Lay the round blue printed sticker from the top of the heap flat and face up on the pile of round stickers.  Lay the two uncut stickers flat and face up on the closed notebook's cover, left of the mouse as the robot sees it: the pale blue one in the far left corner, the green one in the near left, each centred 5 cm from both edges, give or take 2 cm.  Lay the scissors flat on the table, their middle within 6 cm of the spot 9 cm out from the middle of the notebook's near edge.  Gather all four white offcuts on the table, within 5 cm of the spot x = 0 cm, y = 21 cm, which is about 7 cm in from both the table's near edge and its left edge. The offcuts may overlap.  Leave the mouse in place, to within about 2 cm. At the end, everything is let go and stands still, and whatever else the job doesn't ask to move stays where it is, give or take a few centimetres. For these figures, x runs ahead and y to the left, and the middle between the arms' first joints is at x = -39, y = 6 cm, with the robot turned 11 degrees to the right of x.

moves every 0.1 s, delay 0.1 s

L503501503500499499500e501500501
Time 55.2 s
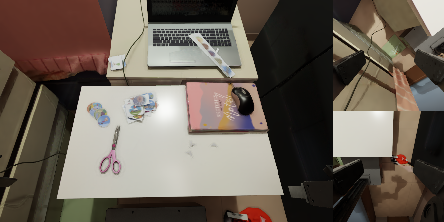C566 R592617250499600500600501501086e630591228 L387628264501600496573497431086e362599228

R497500500 L515504509501498497500e507502502
R497500500 L527508519503496495500e512503505
R498500499 L538511529504493493500e518504507
R499500499 L546513537505491492500e523504508
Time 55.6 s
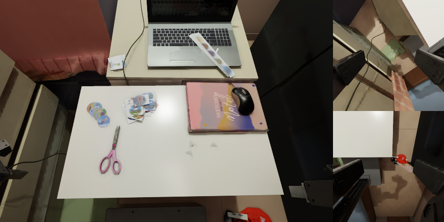C566 R592617250499600501600501501086e630591228 L393631271505600499576496436086e365600229

R499501500 L554514544507490491500e527504509
L558514548509490491500e530503509
L562513552510490491500e533502509
L564510554511491492500e536500509
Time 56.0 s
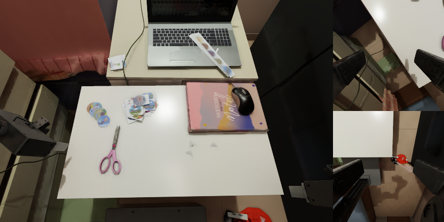C566 R592617250499600501600501501086e630591228 L415637292516598513585493448086e376601234

L565508553512492493500e538498508
L564504550514493493500e537497506
L565500547515495494500e537496505
L562496541514498495500e536494504
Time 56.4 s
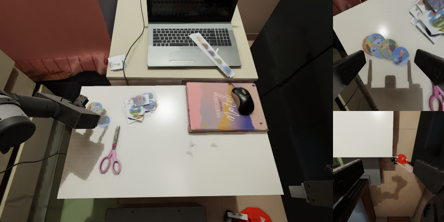C566 R592617250499600501600501501086e630591228 L437640313521592532590494457086e389600237

L561491535514500495500e534493503
L557489528514501496500e531493501
L550488521512502496500e526494500
L543488514509502496500e522494500
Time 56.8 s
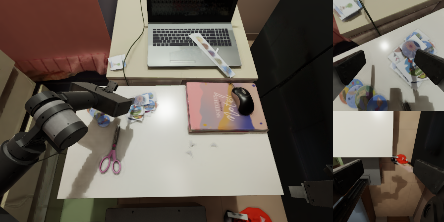C566 R592617250499600500600501501086e630591228 L463637331525581554591500458086e404597239

L534490509507502497500e517495499
L521494504504502498500e510497499
L511497499e504499500
L505499497
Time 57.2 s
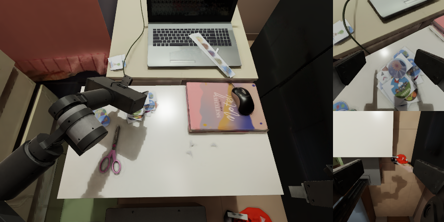C566 R592617250499600500600501501086e630591228 L474634336529575560590502455086e410595239

L504499497
L504500498
L505500498
L505500497
L503500498
hold
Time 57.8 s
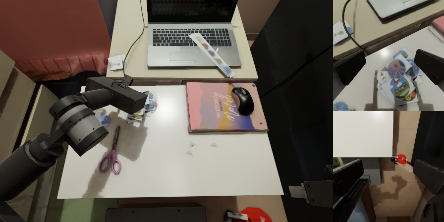C566 R592617250499600500600501501086e630591228 L474633336529574560589501455086e410595239

hold
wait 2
L501504498500500500476
L502507496500500500476
L503509495500500500492
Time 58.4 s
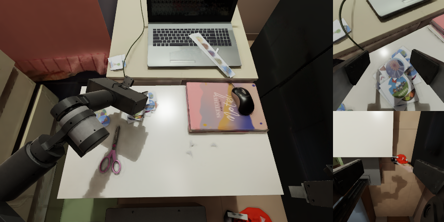C566 R592617250499600500600501501086e630591228 L475635335529575560589501455068e410596239

L502508496e489496505
L502507497e487494507
L499506498
L501505497
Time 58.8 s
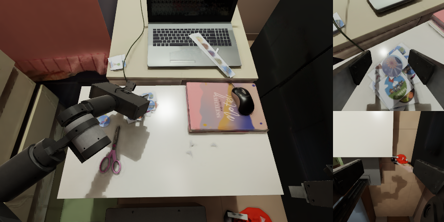C566 R592617250499600500600501501086e630591228 L476638333529574560589501455063e407596239

L502505498
L502504498
L501504498e496498502
L501504498e496497503
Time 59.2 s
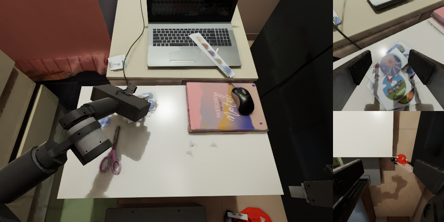C566 R592617250499600500600501501086e630591228 L476639332529574560589501455063e407597239

L501503498
L500503499
L500503499
L500502499
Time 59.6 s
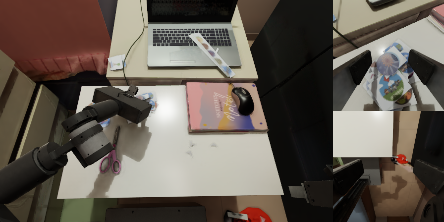C566 R592617250499600500600501501086e630591228 L478641331530574560589501455063e406596239

L500502500
L500502500
L500502500
L500502500
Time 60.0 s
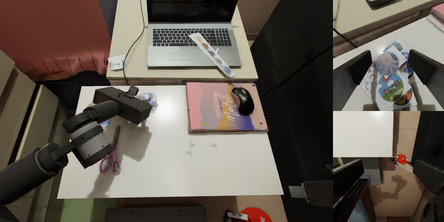C566 R592617250499600500600501501086e630591228 L478641331530574560589501455063e406597239

L500503500
L500503500
L500502500
L500502500
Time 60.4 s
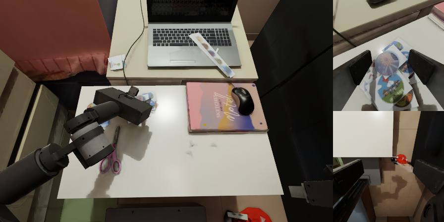C566 R592617250499600500600501501086e630591228 L478642331530574560589501455063e406597239

L500502500
L500503500
hold
hold
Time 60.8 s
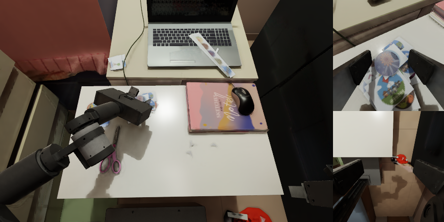C566 R592617250499600500600501501086e630591228 L478643331530574560589501455063e406598238

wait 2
L499500500
L498500501
L498500501
L498500501
L498501501
L498501501
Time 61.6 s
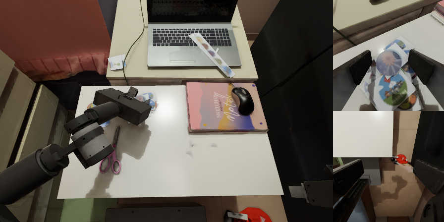C566 R592617250499600500600501501086e630591228 L477644331529574560589501455063e406598238

hold
hold
hold
hold
L499500500500500500475
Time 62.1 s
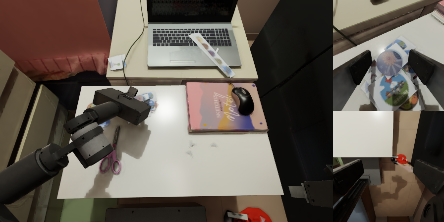C566 R592617250499600500600501501086e630591228 L477644332529574560589501455063e406598238

L500500500500500500475
L500500500500500500491
L500500500500500500494
L500500500500500500494
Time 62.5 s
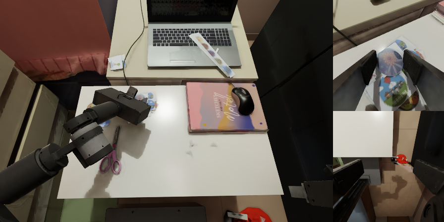C566 R592617250499600500600501501086e630591228 L477644332530574560589501455044e406598238

L500500500500500500494
L500481500500500500504
L500462500
L500456501
L500456500
L499476500
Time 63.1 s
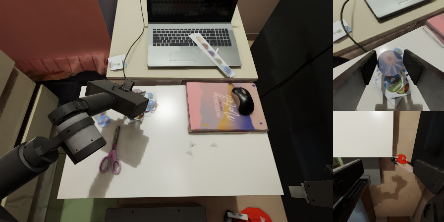C566 R592617250499600500600501501086e630591228 L476630332529574560590501456044e405593241

L500494500
hold
hold
hold
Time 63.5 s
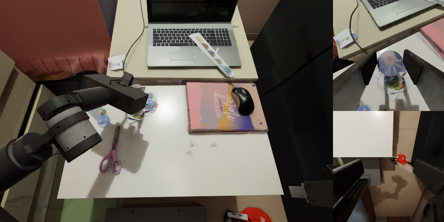C566 R592617250499600500600501501086e630591228 L476625332530574561589501455044e405591242

L492506500499497500500e498505498
L470518498499489501500e490518493
L446531493499481501500e481533485
L429536487499475501500e475541478
L425535481500473501500e474540474
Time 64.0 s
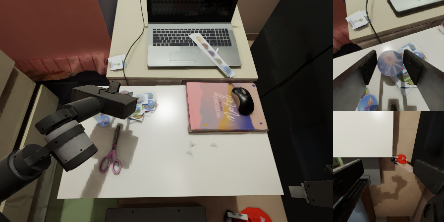C566 R592617250499600500600501501086e630591228 L460634329516575564597500475044e400599238

L433526481501477500500e477534475
L457515486501485500500e485521482
L483506494501494500500e494508493
L497501499
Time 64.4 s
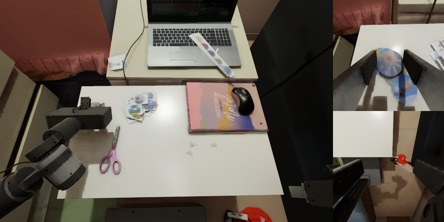C566 R592617250499600500600501501086e630591228 L437643322497575566600501503044e392611229

hold
hold
hold
L498504501
L495508503
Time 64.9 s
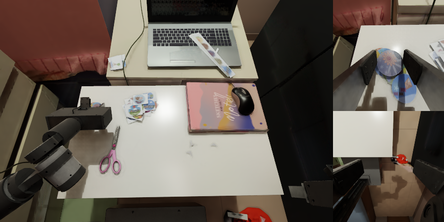C566 R592617250499600500600501501086e630591228 L437643322497574567600501504044e392611229

L497506502500500500514
L499502500500500500512
hold
hold
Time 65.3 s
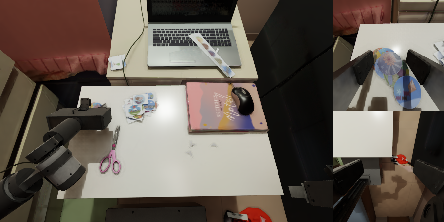C566 R592617250499600500600501501086e630591228 L436645323497574567600501503057e391612229

hold
hold
L500487500500500500530
L500474500500500500530
L491463489500500500509
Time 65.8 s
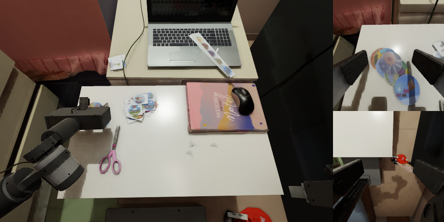C566 R592617250499600500600501501086e630591228 L435642323497574567600501504082e391611229

L482458476
L477458471
L478458471e496497502
L479457472e499494504
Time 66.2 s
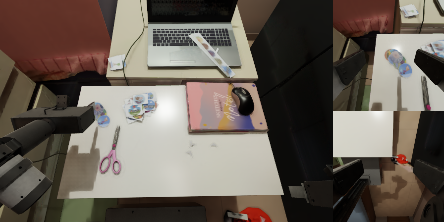C566 R592617250499600500600501501086e630591228 L429624313497574567600501503086e388609231

L480458472
L488476484
L497495497
hold
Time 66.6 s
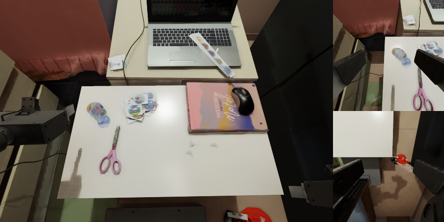C566 R592617250499600500600501501086e630591228 L422610304497574567600500504086e387606233

hold
R495500503501500500485
R490501507502499500485
R488502509503499501494
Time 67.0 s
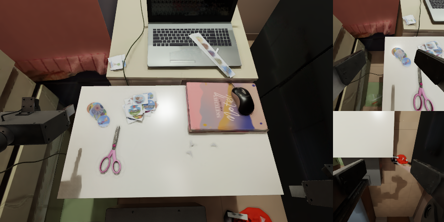C566 R591617251499600501600501501075e629590228 L422610304497574567600500504086e387606233

R489503509503499501500e503494501
R489502508503499500500e503493501
R490502508503500500500
R489502509503500500500
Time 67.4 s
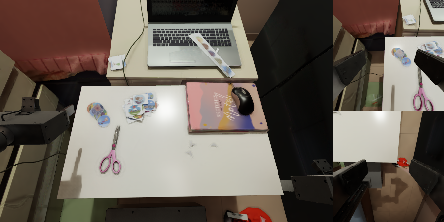C566 R586618254498600506600502503072e629589229 L422610304497574567600500504086e387606233

R489502508503499500500
R489502508
R489502508502499501500
R489502508503499501500
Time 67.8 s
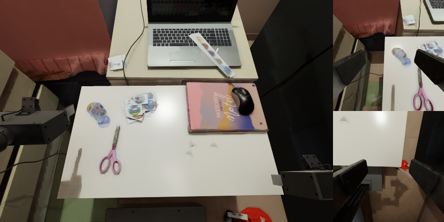C566 R581619258498600509600502504072e626589231 L422610304497574567600500504086e387606233

R489502509503499500500
R489502509503499500500
R488502508503499501500e487508504
R489502508503500501500e486509504
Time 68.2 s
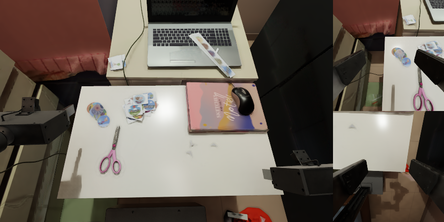C566 R577620261497599513600502505072e624590232 L422610304497574567600500504086e387606233

R490502507502500500500
R489502507502499500500
R489502509503499500500
R489502509503499501500
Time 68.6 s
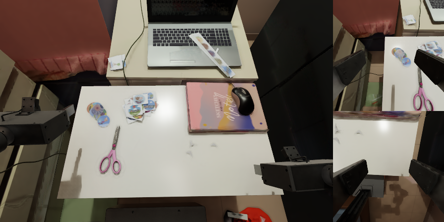C566 R572621265496598518600503506072e618592234 L422610304497574567600500504086e387606233

R489502508503499501500e487508502
R489502508e485509503
R488502508502499500500
R489502508503499500500
